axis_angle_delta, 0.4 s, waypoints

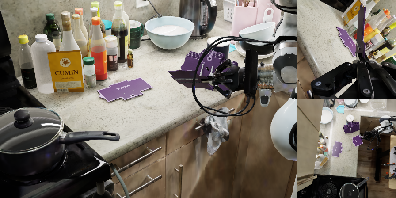R 530 -211 122, 84 49 -23, 50 -52 69, 3. Camera -243 638 764, 66 -52 -54, -62 -78 0

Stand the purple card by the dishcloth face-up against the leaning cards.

position: 2.3 -1.6 4.1; rotation: 0.17 0.99 -0.03 33.2; gripper: 0.0
